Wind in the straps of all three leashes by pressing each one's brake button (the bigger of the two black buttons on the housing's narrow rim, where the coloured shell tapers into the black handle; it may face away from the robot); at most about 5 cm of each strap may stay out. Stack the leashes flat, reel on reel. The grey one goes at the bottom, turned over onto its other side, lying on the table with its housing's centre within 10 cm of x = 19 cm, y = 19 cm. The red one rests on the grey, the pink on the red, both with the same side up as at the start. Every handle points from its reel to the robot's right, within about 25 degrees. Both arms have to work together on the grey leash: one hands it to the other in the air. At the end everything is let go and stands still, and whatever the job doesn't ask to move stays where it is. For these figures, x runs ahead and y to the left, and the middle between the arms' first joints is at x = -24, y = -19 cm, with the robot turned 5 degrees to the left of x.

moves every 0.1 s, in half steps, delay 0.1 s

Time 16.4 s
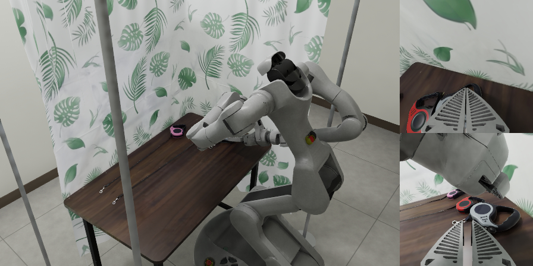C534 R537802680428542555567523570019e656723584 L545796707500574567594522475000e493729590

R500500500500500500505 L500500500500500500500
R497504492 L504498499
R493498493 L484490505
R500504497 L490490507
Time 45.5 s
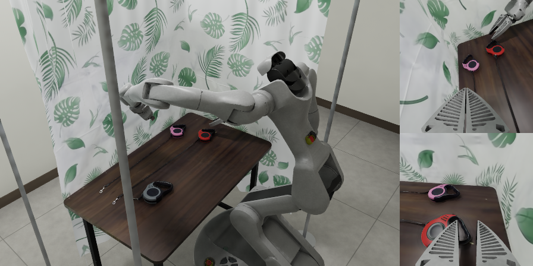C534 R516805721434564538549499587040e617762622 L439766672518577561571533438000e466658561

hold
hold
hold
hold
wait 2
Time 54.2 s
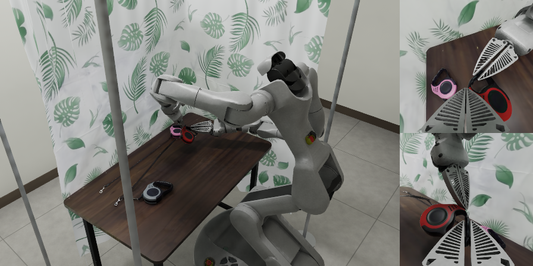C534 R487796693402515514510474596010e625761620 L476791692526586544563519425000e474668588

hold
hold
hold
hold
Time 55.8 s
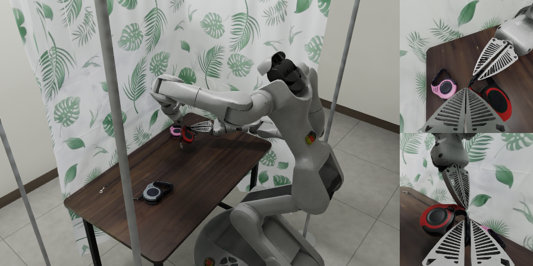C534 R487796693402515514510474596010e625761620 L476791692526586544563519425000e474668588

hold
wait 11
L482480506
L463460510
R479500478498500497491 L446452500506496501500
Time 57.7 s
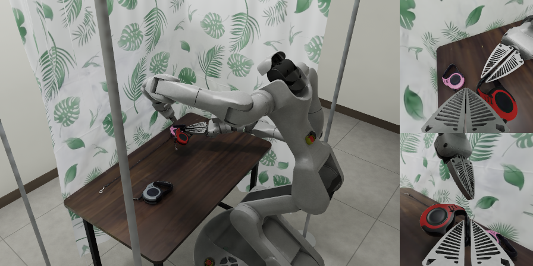C534 R478794685403520515510477597010e623760615 L464782689525584548565522428000e471664581

R450498448492502489491 L438462466511494502500e475496432
R468498469495500494491 L460474479507496503500e483500453
R469498471495502494491 L464480477506494501500
R458500456495502489491 L455476469508494501500
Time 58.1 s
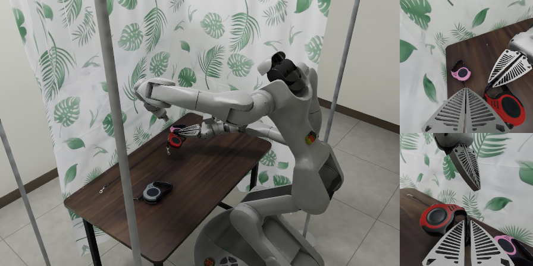C534 R470794677405527515510480598010e618759610 L455776683522582553568526431000e467663570

R447494444492502489491 L440466465511494502500
R449494450493502490491 L437462464511494502500
R451494446495502489491e469500495 L436462463510494503500
R454494447495502489491e471500501 L437462464510494503500
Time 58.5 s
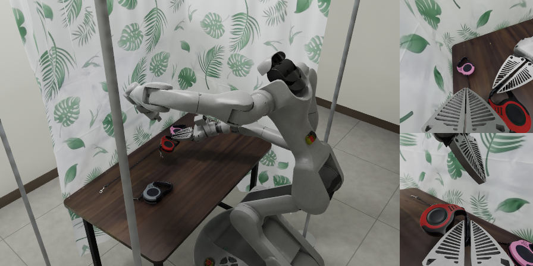C534 R461793666407534514509484598010e612758606 L445770676520578559570530435000e465662561

R458496449493502488491 L460476479507496503500e494506465
R460496445493502488491 L480490492e496508481
R463494445493502490491 L496502498
R468498442493502490491e471498501 L499504498
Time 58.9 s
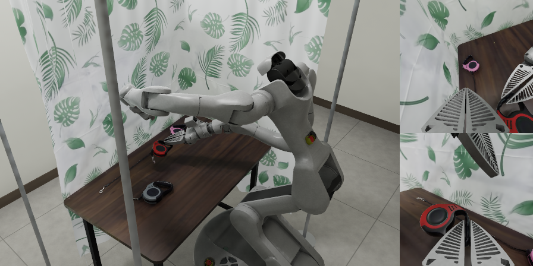C534 R453792655410542514510488599010e606757605 L439766672518576562571533438000e464662556

R471500437495502489491e476500505
R475502439496500491491
R477502435497500492491
R480502428497500492491
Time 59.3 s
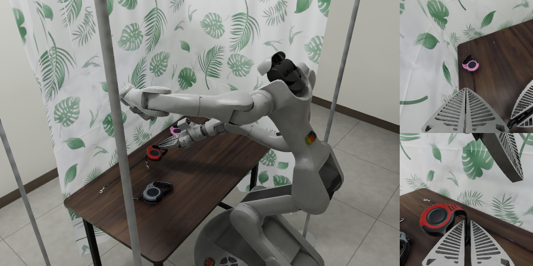C534 R447791643413547514511491599010e601756603 L439766672518577562571533438000e464662555

R484502430497500492491e485494493
R489504431498500494491e490496497
R494506428498500494491
R496506424495500494491
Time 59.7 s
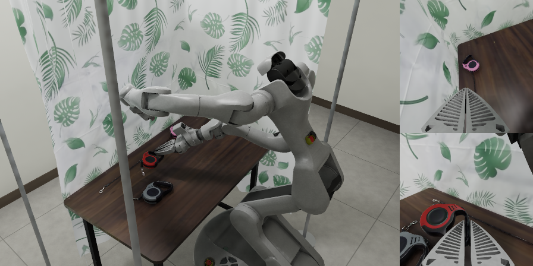C534 R444791629415551513511492599010e598754600 L439766672518577562571533438000e464662555

R501508420495500494491e494488482
R504508423497500492491e496490488
R502508422497500492491
R499504451
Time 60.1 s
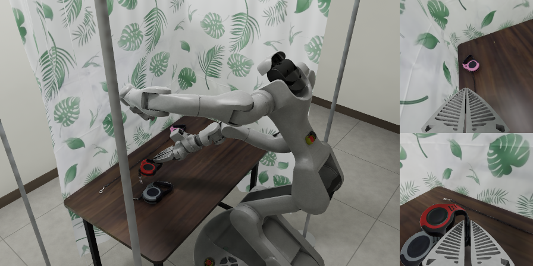C534 R443791615417554513512495599010e597751596 L439766672518577562571533438000e464662555

R503508446496498495491e494494495
R503508433498498494491e493492493
R502506422498498494491
R511520437496508491491
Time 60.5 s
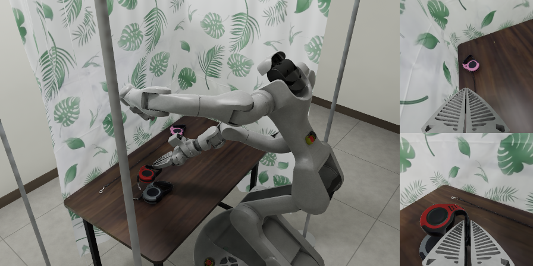C534 R444791604418557512512496599010e596748593 L439766672518577562571533438000e464662555

R524536451495516486491
R528544474496520488491
R523538498500518490491
R518532501500514493491e488506511
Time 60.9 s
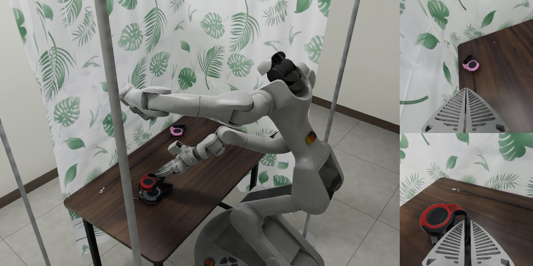C534 R448798597425563520524498597010e594745590 L439766672518577562571533438000e464662555

R509518499499508496491
R506516501
R506518501
R508522501e505518521
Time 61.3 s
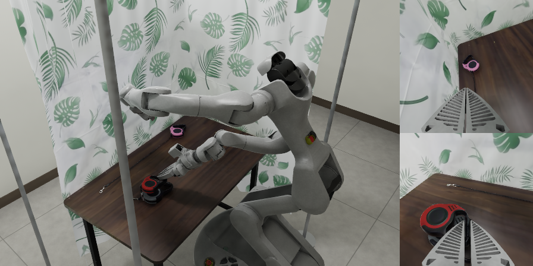C534 R450802598428565524530498596010e594746591 L439766672518577562571533438000e464662555

R509520499e504518522
R504512505
R501508502
R500506497
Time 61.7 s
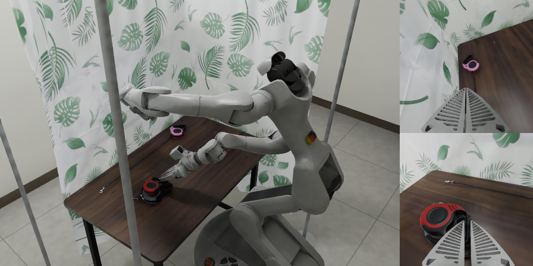C534 R452805599429566524530498595010e595749594 L439766672518577562571533438000e464662555

R501508494
R500510493
R500512493
R501508494e498508511
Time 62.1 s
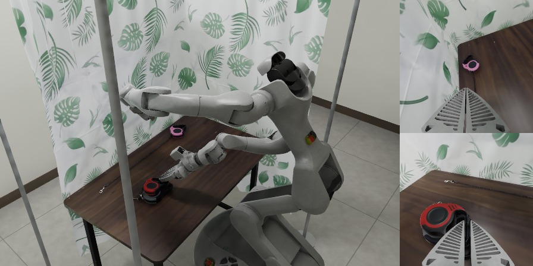C534 R452807599428566524530498595010e595749594 L439766672518577562571533438000e464662555

R499504496e498508511
hold
R499502496
R501504494
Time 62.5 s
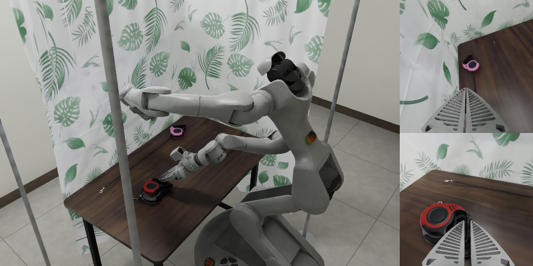C534 R452807599428566524530498595010e595750596 L439766672518577562571533438000e464662555

R501502494
hold
hold
hold
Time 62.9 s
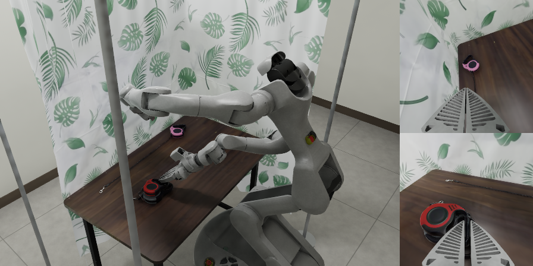C534 R452807598428566523529498596010e595750596 L439766672518577562571533438000e464662555

hold
hold
hold
hold
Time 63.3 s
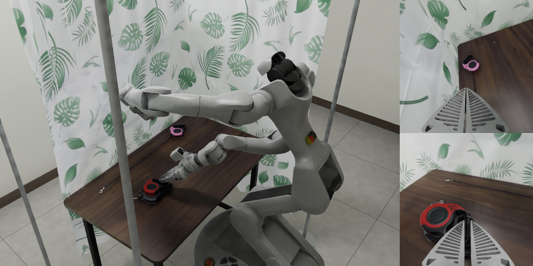C534 R452807598428566523529498596010e595750596 L439766672518577562571533438000e464662555

hold
hold
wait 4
R500500500500500500518
R500500500500500500518
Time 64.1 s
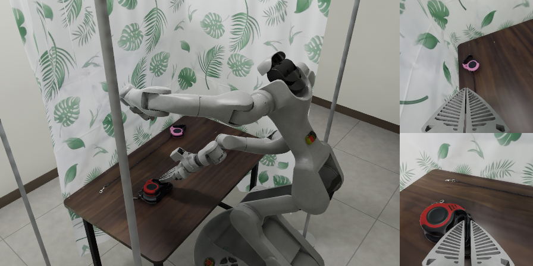C534 R452807598428566523529498596011e595750596 L439766672518577562571533438000e464662555

R501500502500500500516
hold
hold
hold
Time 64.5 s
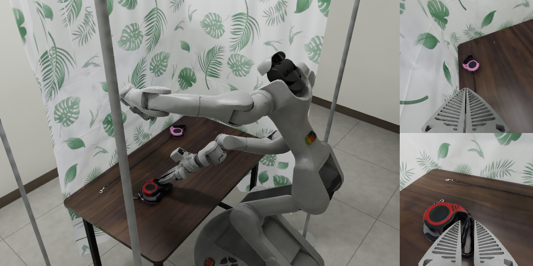C534 R452808598428566523529498596026e595750596 L439766672518577562571533438000e464662555

hold
R504482499
R508464497
R520450493501494502506
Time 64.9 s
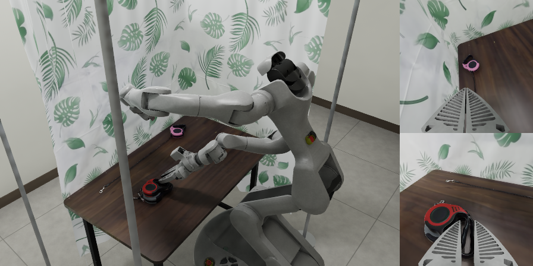C534 R452805598428566523529498596026e596750596 L439766672518577562571533438000e464662555

R530446490502490506506
R543444488501482509512
R552444487503476510510
R536468491502486506505
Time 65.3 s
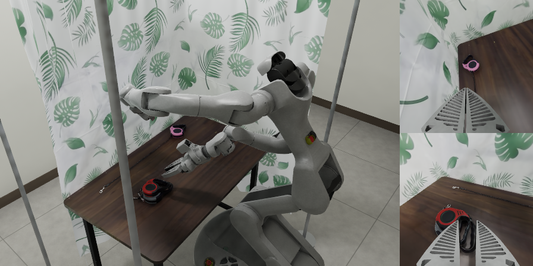C534 R458793596423561517519498598038e602753598 L439766672518577562571533438000e464662555

R516496498
R505504496
hold
hold
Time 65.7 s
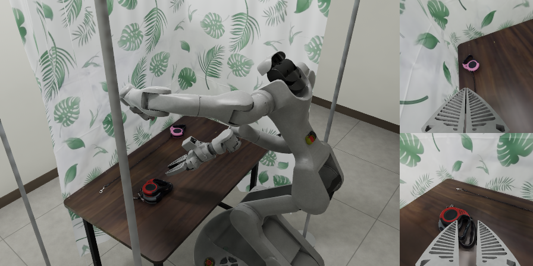C534 R461791595421560514516497599040e606755601 L439766672518577562571533438000e464662555

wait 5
R498502504e498502504
R490506517e495504506
R481512539e490504510
R471518563504502502500e485508516
